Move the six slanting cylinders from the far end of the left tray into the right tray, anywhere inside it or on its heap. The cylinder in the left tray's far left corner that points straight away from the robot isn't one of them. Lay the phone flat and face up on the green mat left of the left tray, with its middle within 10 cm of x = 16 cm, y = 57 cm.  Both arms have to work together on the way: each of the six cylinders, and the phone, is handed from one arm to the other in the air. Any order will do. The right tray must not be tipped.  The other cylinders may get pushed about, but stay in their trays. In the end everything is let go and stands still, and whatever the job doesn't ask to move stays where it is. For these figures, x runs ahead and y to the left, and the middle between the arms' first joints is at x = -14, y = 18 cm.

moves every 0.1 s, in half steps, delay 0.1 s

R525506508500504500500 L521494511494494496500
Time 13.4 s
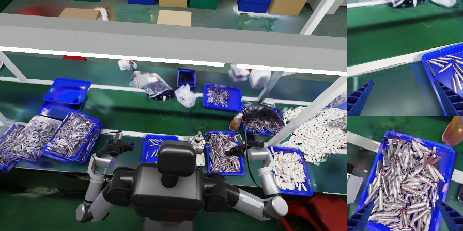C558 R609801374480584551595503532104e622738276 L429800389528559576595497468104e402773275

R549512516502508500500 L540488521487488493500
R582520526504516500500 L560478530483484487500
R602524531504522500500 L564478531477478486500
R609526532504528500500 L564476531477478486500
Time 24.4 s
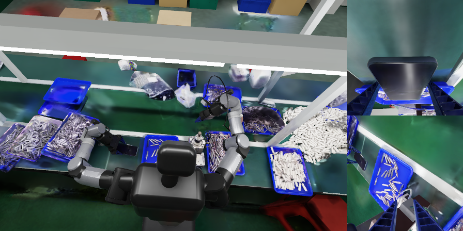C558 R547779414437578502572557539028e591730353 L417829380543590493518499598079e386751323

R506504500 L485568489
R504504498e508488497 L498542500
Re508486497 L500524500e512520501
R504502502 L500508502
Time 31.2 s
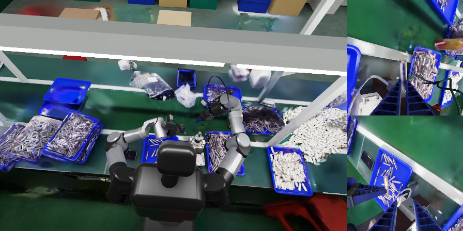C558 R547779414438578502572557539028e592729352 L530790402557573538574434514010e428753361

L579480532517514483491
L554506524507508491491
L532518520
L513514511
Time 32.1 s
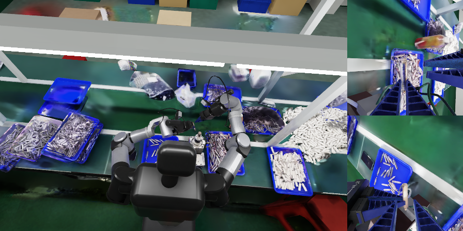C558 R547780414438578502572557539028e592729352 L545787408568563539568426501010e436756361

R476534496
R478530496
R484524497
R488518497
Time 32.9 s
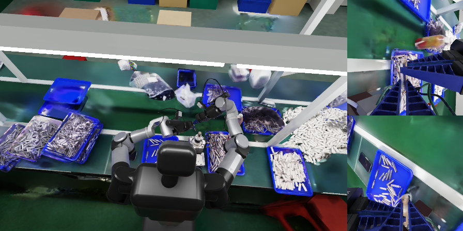C558 R542787414437578503572557539010e592733352 L545788408568563539568426501010e436756361

R498502496500500500492
R498502496500498500492
R498502496 L500498500502500500518
L498496500502500500518
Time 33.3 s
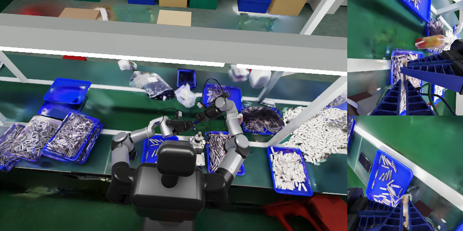C558 R542787414437578503572557539010e592733352 L545788408567563539568426501012e436756361

R526506498500500498492 L479484487498498500513
R554510500500502496491 L458474479494496502500
R590518502499508490491 L426494477487488511500
R608524500499512486491 L402518477479478520500
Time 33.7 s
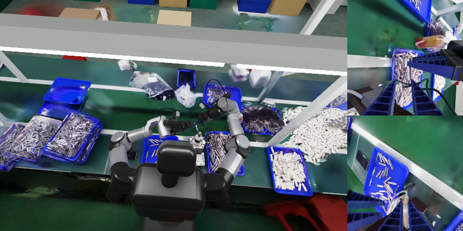C558 R549788413439579503574555539010e593733351 L539784405565565539569428505027e432754361

R616530496499514484492 L407540485476474524500
R614532492501514482491 L423548492474474522500
R613538486501514480491 L427552495474474522495e504506500
R609540480500514478492 L428552497474474524495e508506499
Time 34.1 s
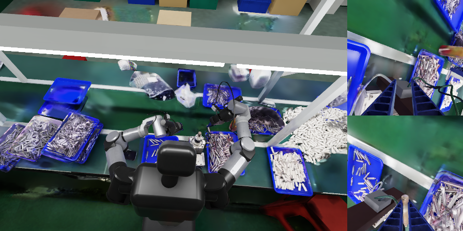C558 R572794412450586508583546531010e599732346 L521792403546581536576443531026e427751361

R604546474500514478492 L433550495472472522500
R602548471500514478491 L432548497472472522500
R602552467500514478492 L432554497472472524500
R600552465501512480491 L432556497474472524500
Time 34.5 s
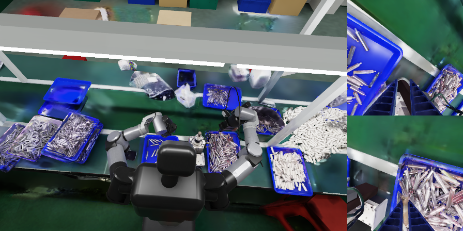C558 R595804407466593513593531522010e608732339 L507802402526593525575464556022e429752361

R594562465499512482491 L435568495474474524500
R588570470499510484491 L437580494472472524500
R559574480499508488491 L456586495475476520500
R533572488499506492491 L470584496481480515500
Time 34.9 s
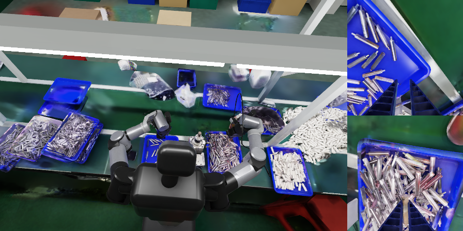C558 R613817401479597515597519514010e612735333 L495817401507599510566488574022e433753362

R510554495 L484566497489490511500e520504503
R508536497 L490548499494496506500e510500501
R504516502 L494522500
R504508498 L496508498
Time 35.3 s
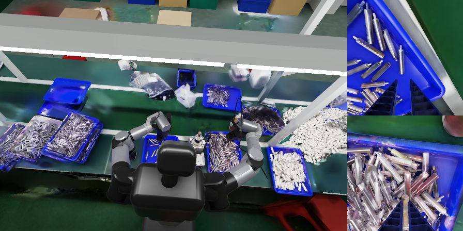C558 R615827400481597515598517513010e611739333 L492828401501600503561497579022e437754362

R504502500 L496502498
R504502500 L496504498
R504502500 L496504498
L496502498
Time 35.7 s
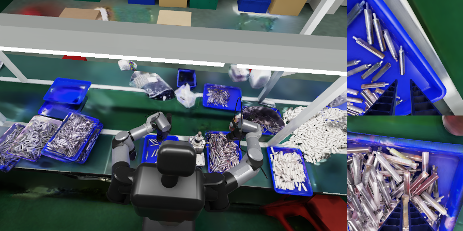C558 R615827400481597515598517512010e611740333 L492828401500600503561497579022e437754362

L498502500
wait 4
R500500500500500500519 L500516500
R500498500500500500519 L498534500
R500498500500500500513 L498540496
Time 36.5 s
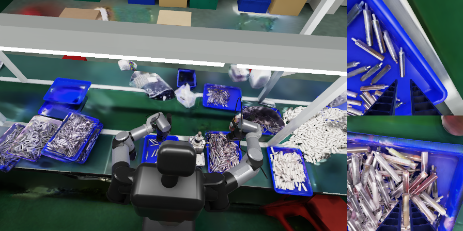C558 R616827400481597515598517513020e611740333 L492831401500600503561497579022e438755362

L498536498
R504472496 L500528498
R508448493 L500522500
R488418501500496506500 L502514500
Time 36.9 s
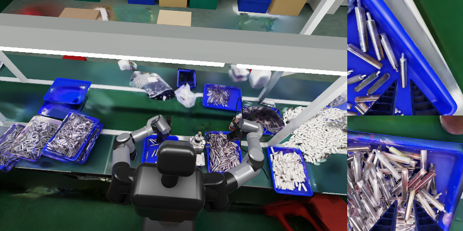C558 R616824399481597514598517512027e612738332 L491838400500600503561498579022e438758361

R465398511501492512500 L500508500
R436408527503490516500 L500504500500500500478
R414428536503488518500 L500502500500500500478
R401438539501486520500 L502502500500500498491
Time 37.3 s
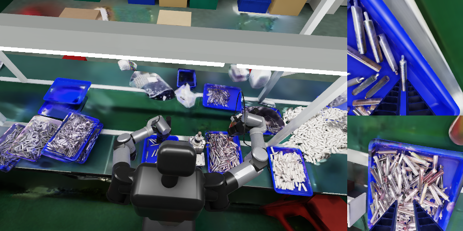C558 R607807401472595513595525518027e612731333 L491839400500600503561498579010e439759360

R403436539502486522500 L502502500500500498491
R402438537502486522500 L502482500500500500491
R404440537502486522500 L502464500
R400442531500486522500 L508430501508506493491
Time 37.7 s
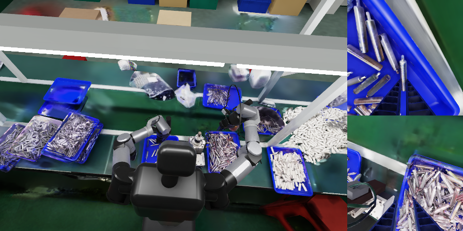C558 R587795408456590510588540528027e605730342 L491837400499600503561498579010e438758361

R398446527500486522500 L514408503513512489491
R393452520501488520500 L536404503519522483491
R391458514501490518500 L552406504524526478491
R400466507501490514500 L562420504526526478491
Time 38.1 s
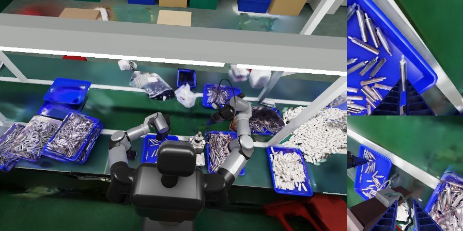C558 R565785413443582504578552535027e595728350 L496820401509599513568484571010e431753362

R412472504501492510500 L567432505526526478491
R440480502502494506500 L566440503526528478491
R456486501 L562442504526526478491
R478492502 L564446501524526478491
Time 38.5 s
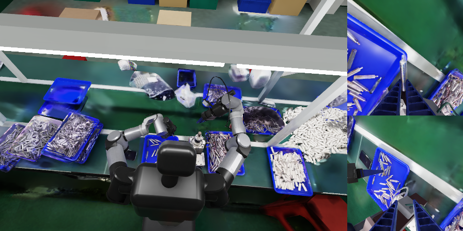C558 R550781413438578502573557538027e592729352 L509806402529592528576460552010e428752361

R492496501 L564444503524526478491
L564442503526526478491e499518492
L564442503526526478491e503520492
L574442503524526478491
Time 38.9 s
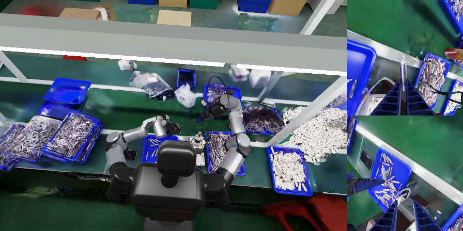C558 R548780414438578502573557539027e592729352 L523795403549579537576441527010e427753360

L581440506524524478491
Re504488498 L581462514519520483491
Re504486498 L574486523515516487491
R506504500 L550508520508508493491
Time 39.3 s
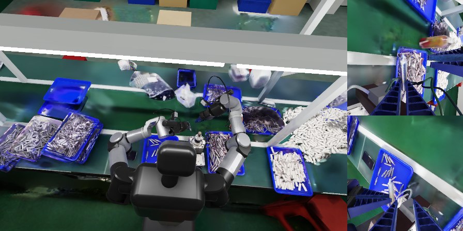C558 R547780414437578502572557539027e592728352 L540785405566565539569428504010e432755361

L529518516e528518496
L513510509e516514495
L502502502
hold
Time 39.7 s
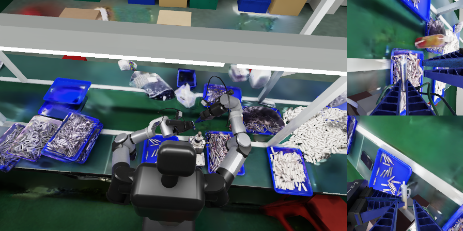C558 R548780413438578502572557539027e592728352 L545787408568563539568427501010e437758361

hold
hold
hold
R488512499
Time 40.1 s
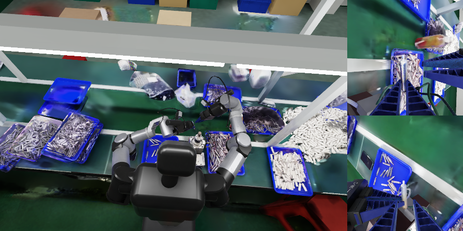C558 R548780413438578502572557539027e593728352 L545787408568563539568427501010e437758361

R478524500
R478530496
R480528495
R484522497
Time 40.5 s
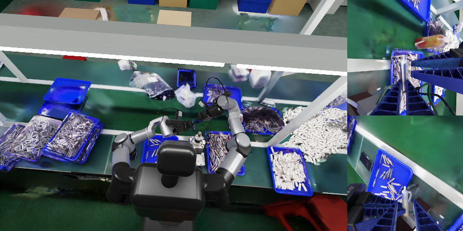C558 R544784414438578503572557539027e593729352 L545787408567563539568427501010e437758361

R488518497
R494512498498500500473
R498508498498500500473
R500506498498500500488
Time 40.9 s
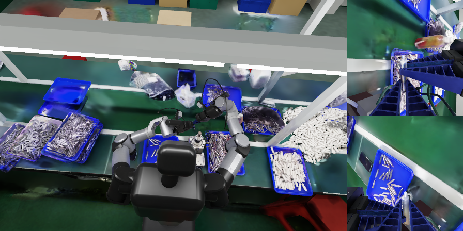C558 R542786414437578502572557539012e592731352 L545787408567563539568427501010e437758361

R500504498500500500491
R500502498500500498491
R500502498498500500491
L500498500502500498518
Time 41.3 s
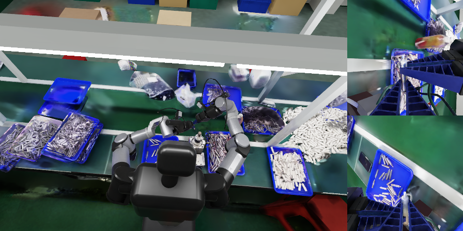C558 R542787414438578502572557539010e592731352 L545787408567563539568427501010e437758360

L500498500502500498518
R524506498500502498491 L479484489498498500513
R550512498500502496491 L457472481494494502500
R582518500499506490491 L426488479487484509500
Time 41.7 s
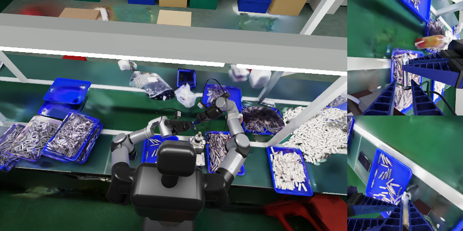C558 R545787413438578502573556539010e593731351 L542785407567563539568427503027e434757360

R600520501499510488491 L404512479479474514500
R608526496501514484491 L407530489477470516500
R606532492499514482491 L419540496475470516500
R599538487499514480491 L426544497475468516495e493512492
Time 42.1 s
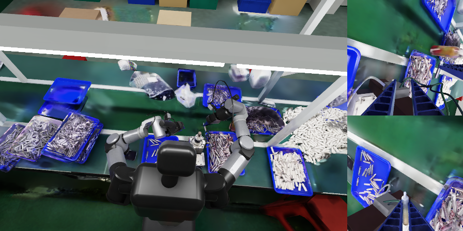C558 R565792413447585507581548534010e598730348 L524788404552575540572436528027e427755359

R599540483500516478491 L428544499475468516495e499514492
R596546475500514478491 L434542499473468514500
R590550469499514480491 L432540501473468514500
R588556466499514480491 L432540501475468516500
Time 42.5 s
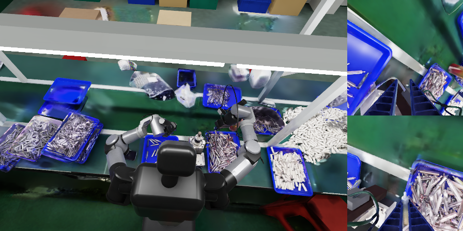C558 R586801409462592512591534524010e606730341 L509797403534588534568452556022e426756359

R586556464501514480491 L430540501475466516500
R576566466501512482491 L432544499473468516500
R568576469499510484491 L430548501473468516500e494482506
R545576479497506490491 L432562501473466516500e496484506
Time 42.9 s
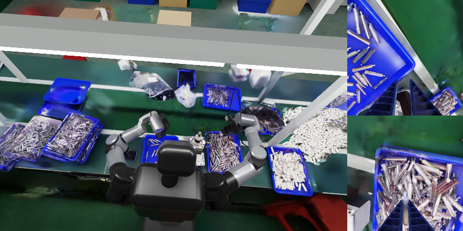C558 R603814403477596515597521515010e612732333 L495806403517596522556473578022e427756359

R525570488500504494491 L432576503473468518500
R508550495 L454582497477474516500
R504534496 L472584496481476511500
R502516502e494518500 L486566497488486507500
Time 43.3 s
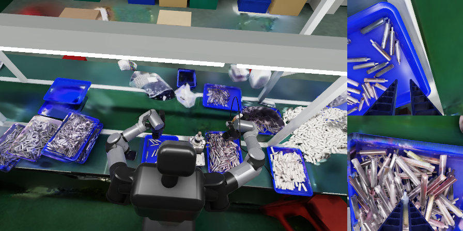C558 R607826400481597515598517513010e612737332 L484821403503600507540493591022e428755360

R504506500e498514500 L490548499496494504500e504502502
L498524500e498494502
L494508500
hold
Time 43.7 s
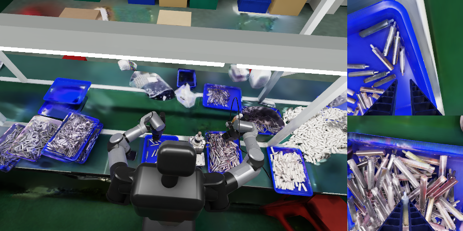C558 R608828400481597515598517513010e612739332 L483828403500600504536497593022e430756360

hold
hold
hold
hold
R500498500500500500518 L500520500
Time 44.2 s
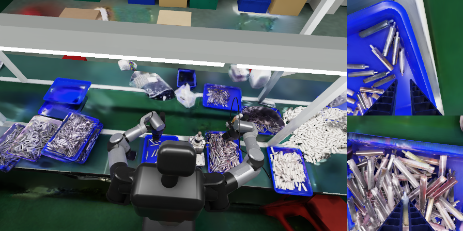C558 R608828400481597515598517513010e612739332 L483828403500600504536496593022e430756360

R500498500500500500518 L498536500
R500498500500500500513 L498540496
L498536498
R504474498 L500528498
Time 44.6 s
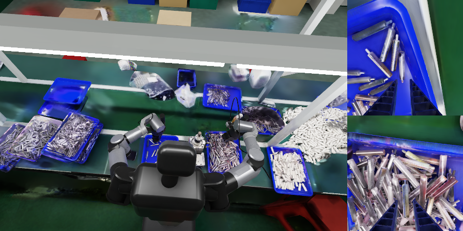C558 R608828400481597515598517513026e612738332 L482835403500600504536496593022e431758359

R508452493 L498524500
R494422502500496506500 L500516500
R476404506501492512500 L500510498
R450408526503490514500 L502504500500502500478
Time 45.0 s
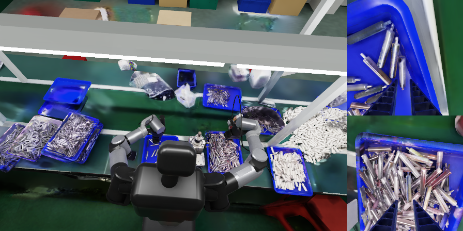C558 R607816399478597514597520514026e613734331 L482839403500600504536497593022e432760358

R430424533501488516500 L500502500500502500478
R417432540501486520500 L500502500500500500491
R419434540502488522500 L500502500500500500491
R415438538502488522500 L500482500500500500491
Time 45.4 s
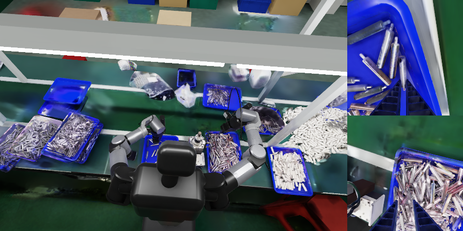C558 R593800405464593511592533523026e609730337 L482839403500600504536497593010e431760358

R414440536502486522500 L500462500
R410444531500486522500 L510428503508508495491
R408446527499488520500 L518408503513516491491
R403454519501488520500 L538406501519526489491
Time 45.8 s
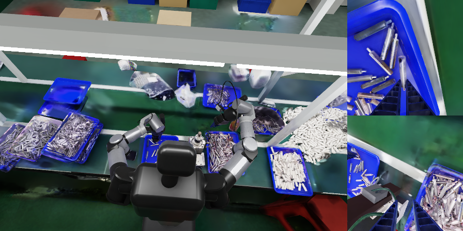C558 R574789411449586507583547532026e600728347 L483829403502600506539493592010e429757359

R399460513501488518500 L554410502525532486491
R410472506501490512500 L566426499527532484491
R420476504501492510500 L568440501527532484491
R442484502500496506500 L568448499525532484491
